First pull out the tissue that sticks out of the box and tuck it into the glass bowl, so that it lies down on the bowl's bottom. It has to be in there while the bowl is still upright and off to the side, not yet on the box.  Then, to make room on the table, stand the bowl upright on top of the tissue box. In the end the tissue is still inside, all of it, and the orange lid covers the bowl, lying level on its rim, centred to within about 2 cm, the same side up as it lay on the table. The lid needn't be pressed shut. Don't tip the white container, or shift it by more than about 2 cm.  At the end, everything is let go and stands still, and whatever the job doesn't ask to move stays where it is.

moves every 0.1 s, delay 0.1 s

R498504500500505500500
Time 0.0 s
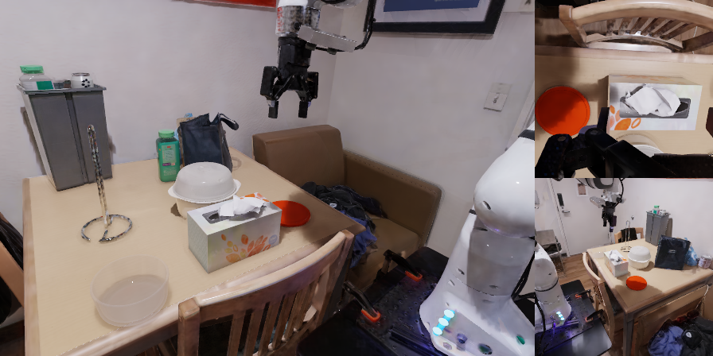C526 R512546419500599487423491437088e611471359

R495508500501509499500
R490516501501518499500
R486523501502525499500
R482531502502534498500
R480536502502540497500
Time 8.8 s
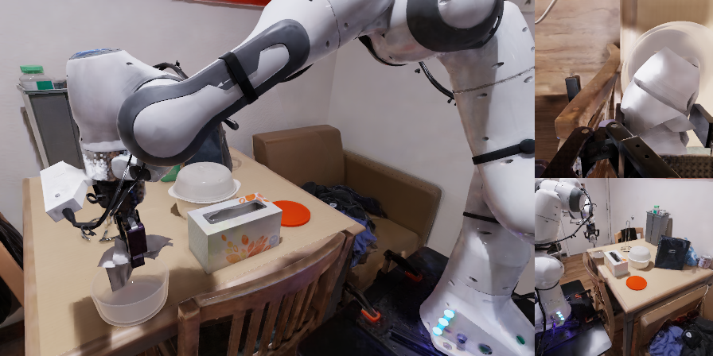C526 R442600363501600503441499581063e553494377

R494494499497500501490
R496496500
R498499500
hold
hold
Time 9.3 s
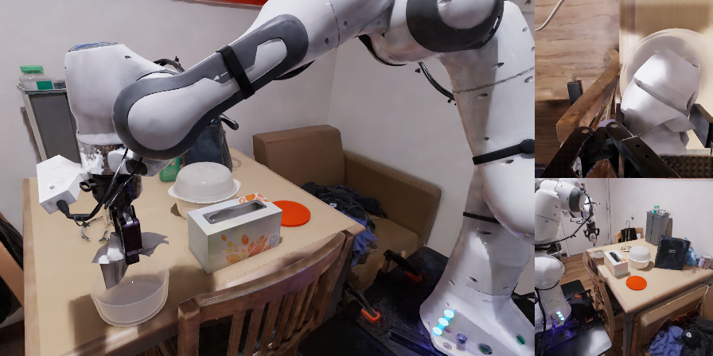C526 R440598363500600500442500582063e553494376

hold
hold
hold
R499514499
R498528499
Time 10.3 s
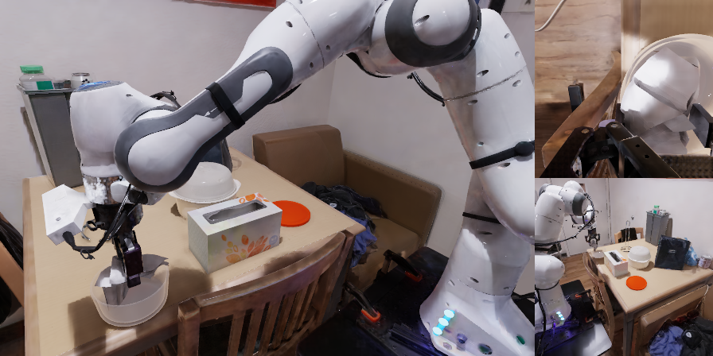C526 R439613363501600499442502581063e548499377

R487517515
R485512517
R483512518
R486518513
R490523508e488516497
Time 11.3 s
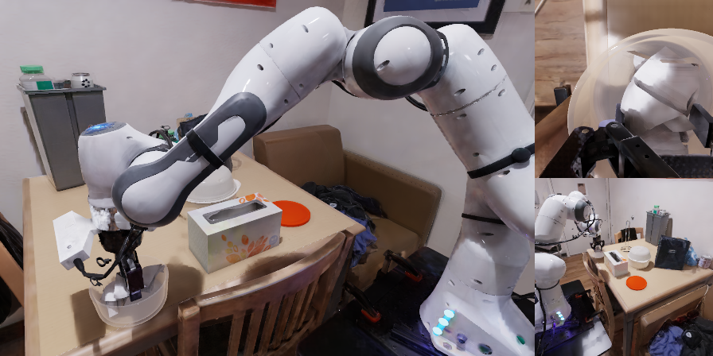C526 R435630371501600500441500581063e540509376

R497511500
R497503500
R497500499
R498500499
R498500499
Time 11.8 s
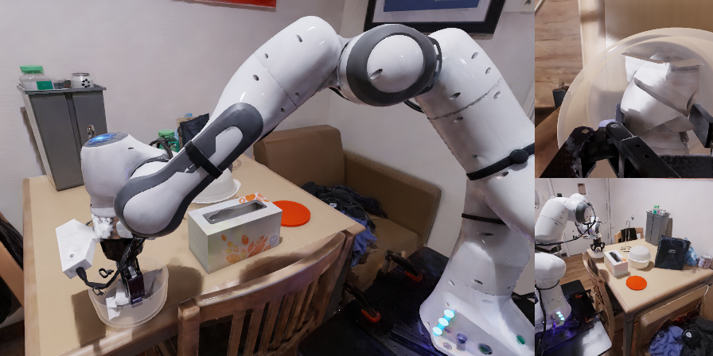C526 R434634371501600500441500581063e539511376

hold
hold
hold
R500501500500500500514
R500500500500500500509
R500500500500500500509
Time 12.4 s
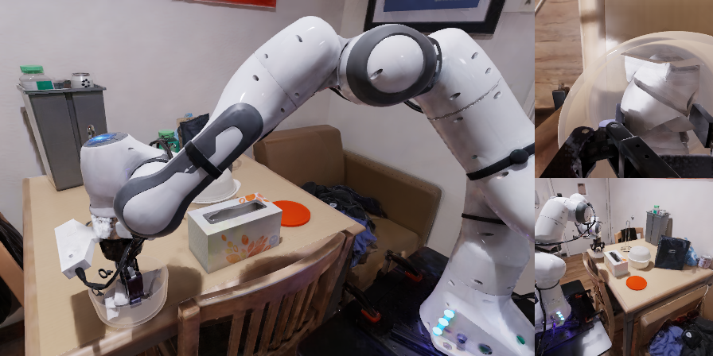C526 R434634371500600500441500581066e539511375

R500500500
R500486500
R500471500
R502452498e515475491
R508437496e521467489
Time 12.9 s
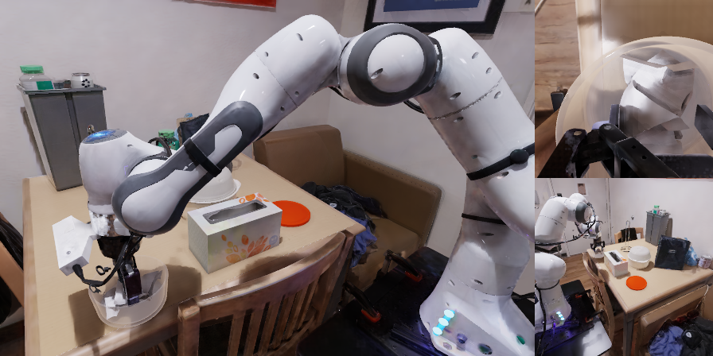C526 R432631371499600500441499581072e540510375

R525445478504500501476
R541460462509500503476
R551480457510501503468
R553493460510502504478
R542497479508502503489e529470475
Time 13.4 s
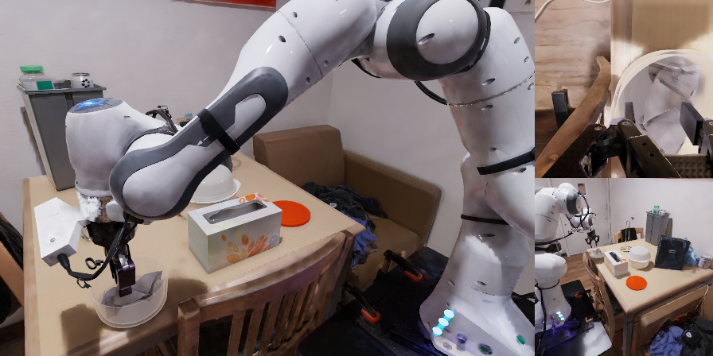C526 R437617359495600505440493580042e547500368

R530497497505503502500e521479485
R520495508503503501500
R515495509501503501500
R513495507500503500500
R512496503
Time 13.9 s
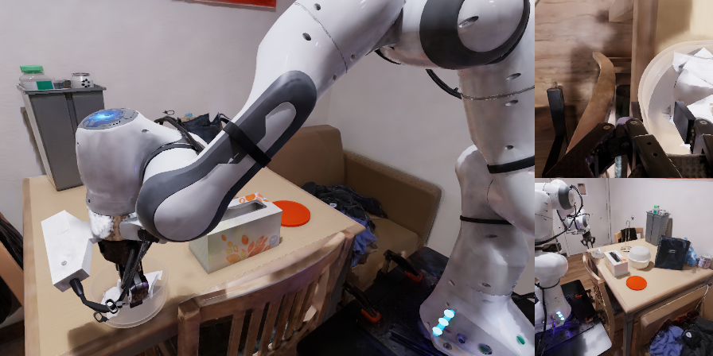C526 R443617356492599510440487579036e551495362

R510496500
R507497499
R504498499
R502500499
hold
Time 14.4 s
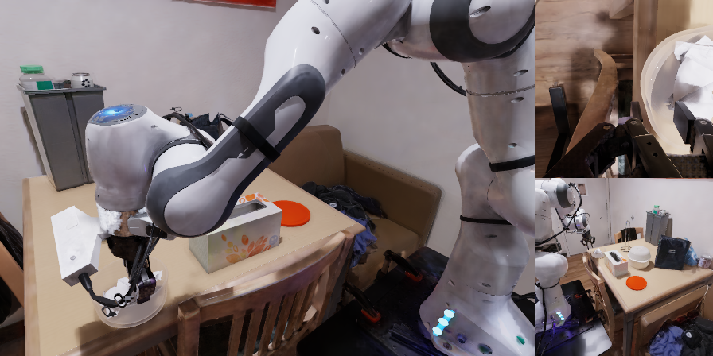C526 R446616357493599510442487580036e553493363

R499501499
R498501499
R498501499
R498501499
R498501499
R498501499
R498501499
R498501499
R498501500
R498501500
R498501500
R498501500
R498501500
R498501500
R497509499
R496518499
R496525500
R496529501e487514488
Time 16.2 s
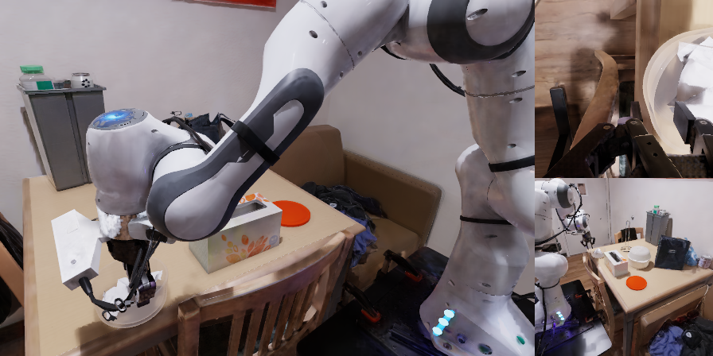C526 R446618356493599510442488580036e552494362

R496529503e487514486
R496527504
R496517503
R497508504
R497501504
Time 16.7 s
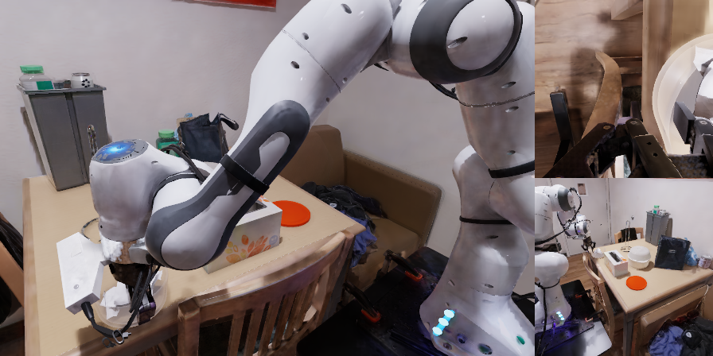C526 R445629356493599510444488582036e548498360

R498497504
R499497503
R500498503
R500499503
R501499502
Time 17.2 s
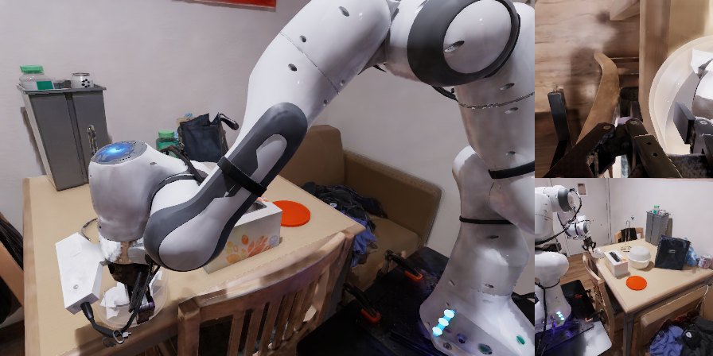C526 R444629357493599510443488581036e548499359

hold
hold
hold
R501499500500500500464
R501499500500500500464
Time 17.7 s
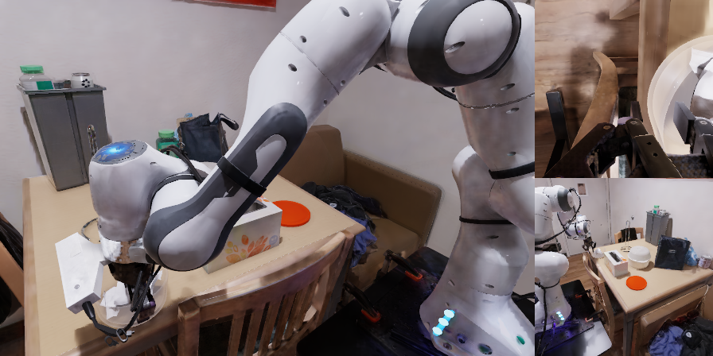C526 R444629357493599510442487580035e548499359

R501499500500500500467
R501499500500500500478e502499490
R501499500500500500488e502499488
R501499500501500500491
R502500499501501500491
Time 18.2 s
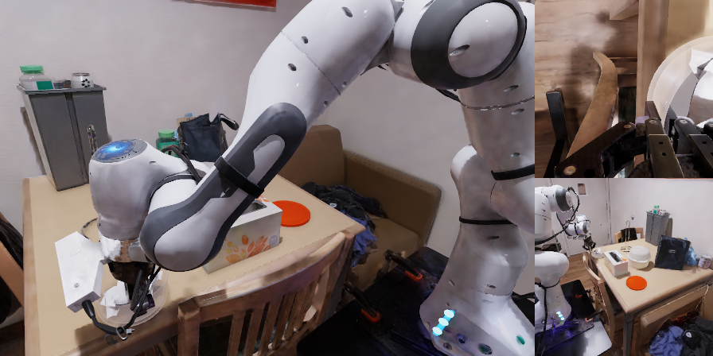C526 R444628357493599510442487580009e548499357

R501500500500500500491
R501485501
R501469501e514486493
R501446501e523477494
R501425500
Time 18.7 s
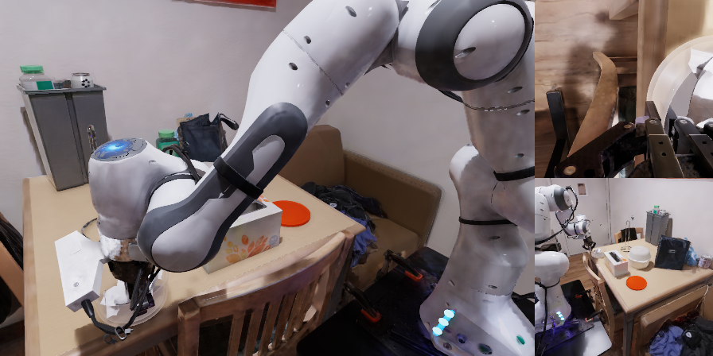C526 R444626357493599510442487581009e549498356

R501412498
R502407498
R509411508
R516418517
R532441535
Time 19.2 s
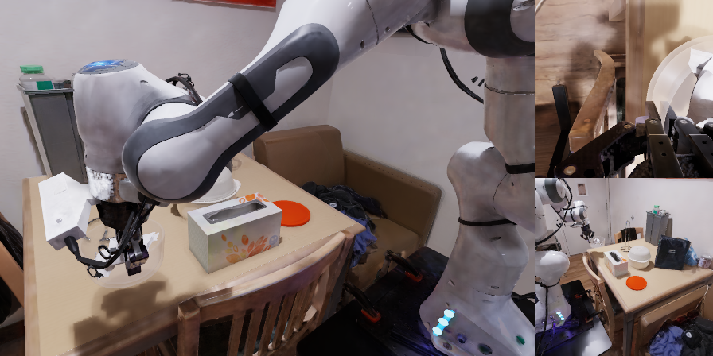C526 R445599357493599510442488581009e560488356

R545461549
R557480559
R564489563
R564490563
R563489561501499503491
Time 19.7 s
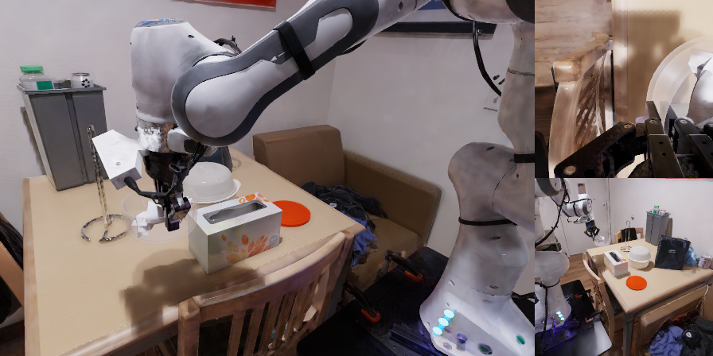C526 R460589376495599510443490581009e574479363

R561488559501498503491
R560487558501498504491
R558493556501498504491
R556498555502498504491
R547504546502498504491
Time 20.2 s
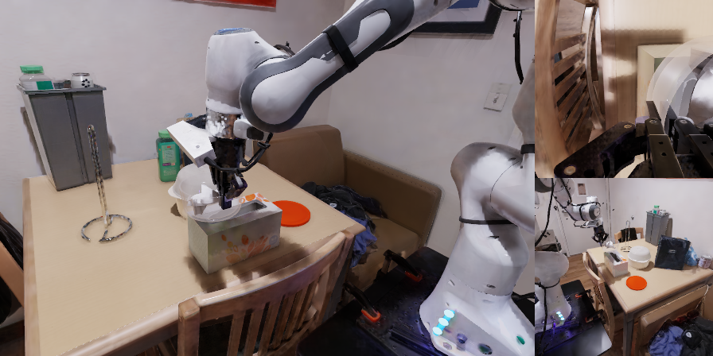C526 R482590399496599509443490582009e590473370

R537508537502498504491
R521503522502498504491
R508497511502497503491
R499491505502497503491
R495488504502498503491
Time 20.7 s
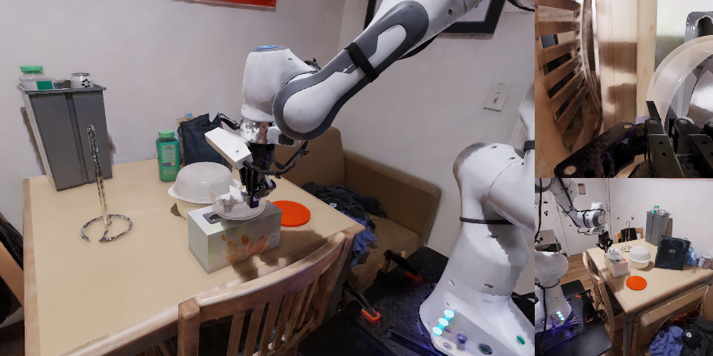C526 R495596410496600509443490582009e597472373

R494487504502498503491
R494487504502498503491
R495488504502499503491
R497491503
R499495503
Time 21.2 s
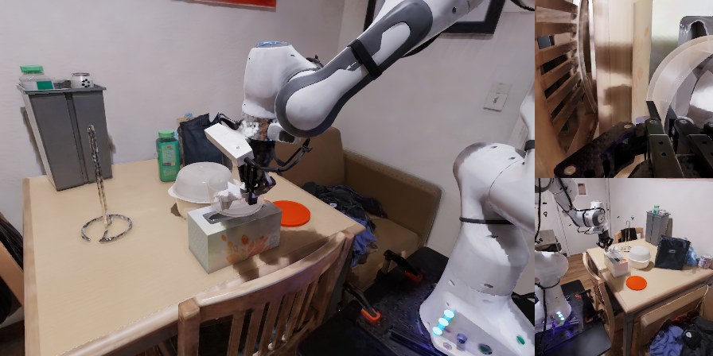C526 R494593410493599510442488581009e598472373

R500499502
R501502501
R501503500
R500503499
R500503500
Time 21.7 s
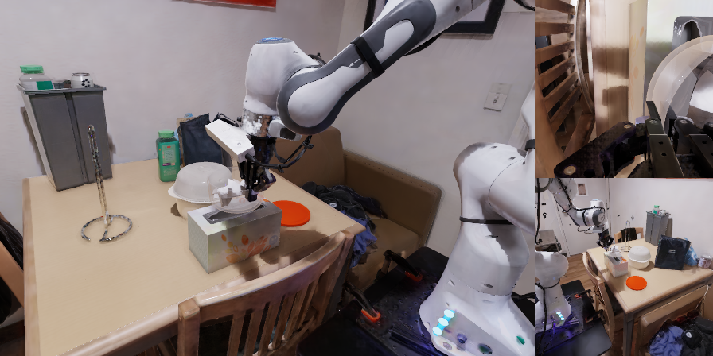C526 R494592411492599510442487580009e600472373

R500502500
hold
hold
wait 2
R499506500
R499510499
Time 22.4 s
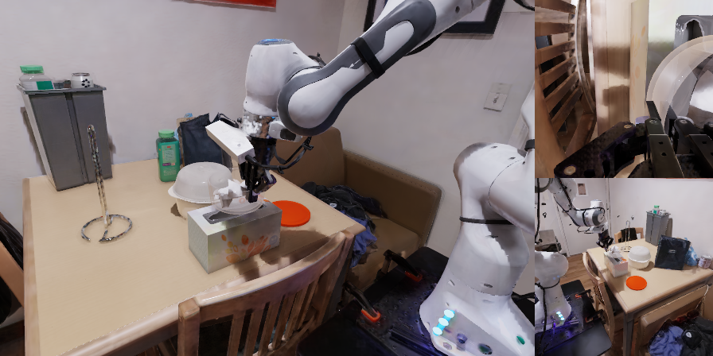C526 R494592411492599510442487581009e599472373

R499513499
R499512499
R499511499
R499509499
R499506499
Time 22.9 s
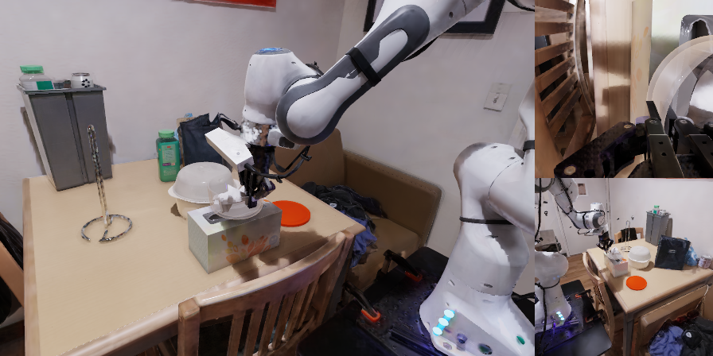C526 R494596411493599511442487581009e597472373

R500506498
R500507498
R500506498
R500504498
R500503498
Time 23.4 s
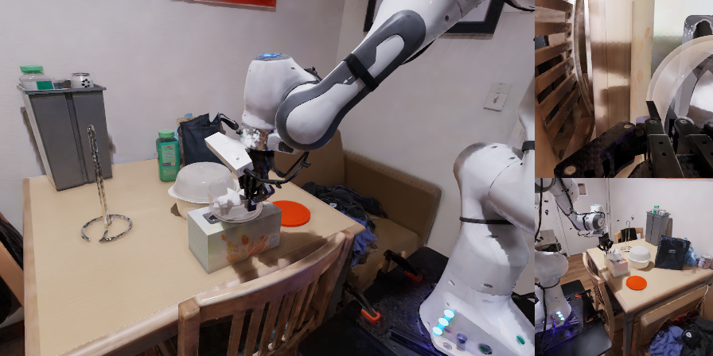C526 R493598411492599511442486580009e595472373

R501503498
R501503498
R501503498
R501503498
R501503498
R501503499
R502503499
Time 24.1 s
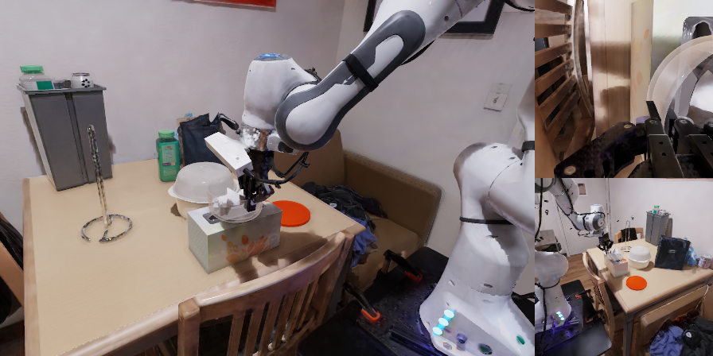C526 R493599411492599511443486581009e595473373

R502503499
R502503499
R502502499
R502502499
R502502499
R502502499
R502502499
R502502499
R502502499
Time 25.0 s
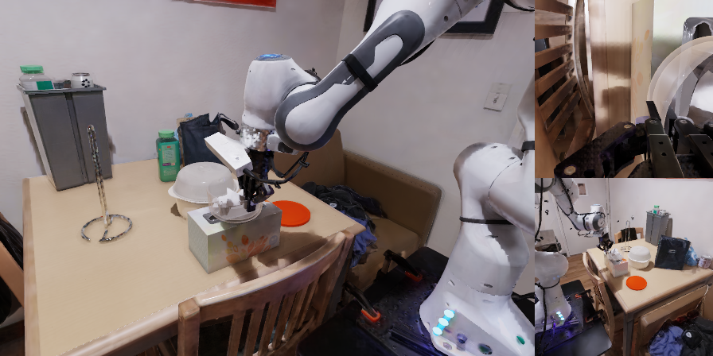C526 R493599410492599511443487581009e595473373

R502502499
R502502500
R502501500
R502501500
R502501500500500499525
R502501500500500499525
R501501500500500499524
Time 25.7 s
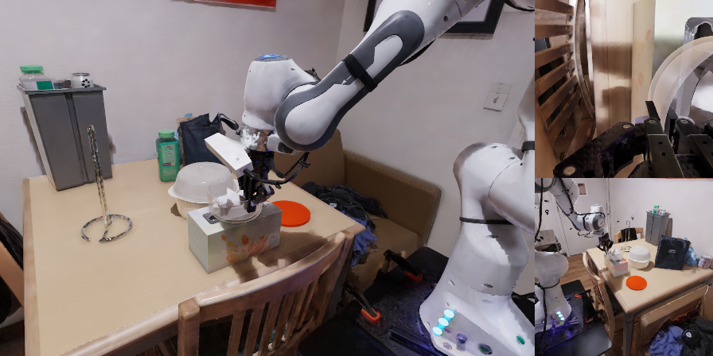C526 R494600410493599510442487581015e595473373

R497496502501499501514
R496477501
R497460499
R501447504501496502500
R505440509501493502500
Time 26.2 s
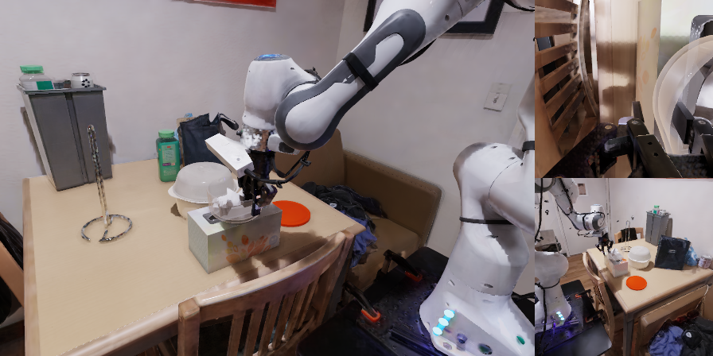C526 R494597409493599510442488581034e596472373

R509452528502480503493
R513467545503469504493
R518482562503461505489
R518491566503458505494
R511494549502468506495
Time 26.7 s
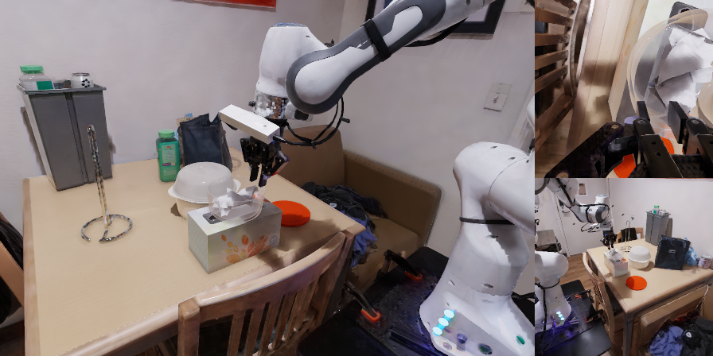C526 R498585422488599507420486559023e607472376

R508494546502467506493
R501493531503475505493
R501493538503471506493
R499493532503477505500
R500496541503473505494
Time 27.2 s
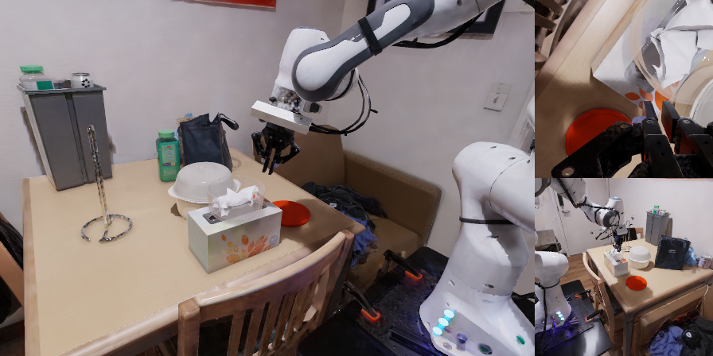C526 R503585437480598500405481525013e608472380

R499497535504478503494
R500499542504474503500
R499498535504478502500
R500503537504473502495
R499503530504478501495
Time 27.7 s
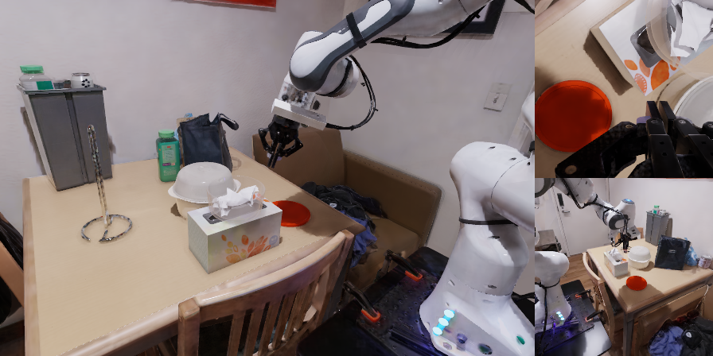C526 R505585449474596494404474494006e604473381

R500508533504473501500
R499507527504478500500
R498524532504482499500
R498540537504486498500
R497564533503490497498e419529506
